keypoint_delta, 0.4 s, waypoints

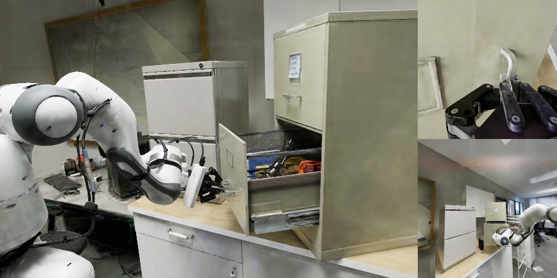R 34 416 939, 84 42 34, -39 91 -15, 13. Camera 634, -1 23 97, 100 6 0

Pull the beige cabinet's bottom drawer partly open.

R425497485491511506501489509
